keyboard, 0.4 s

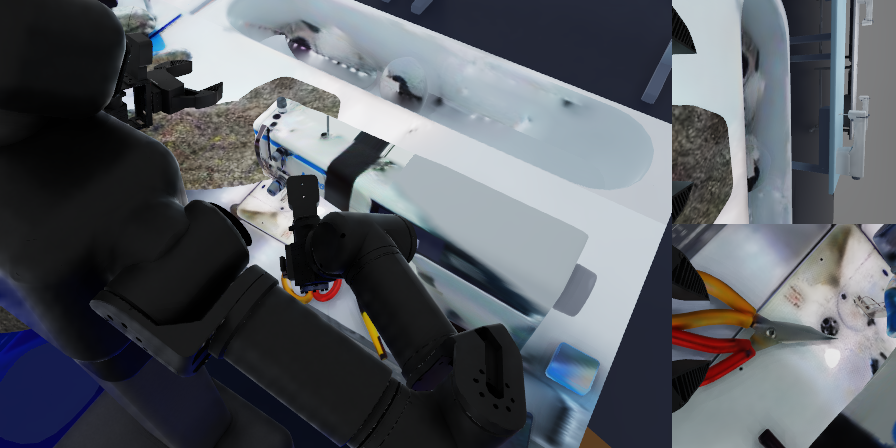R -44 875 504, -6 91 40, 99 0 14, 49. L -257 791 919, 65 27 71, 74 -3 -67, 94. Camera 908, 0 82 57, 100 0 0

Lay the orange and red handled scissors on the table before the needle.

R> a2 f9
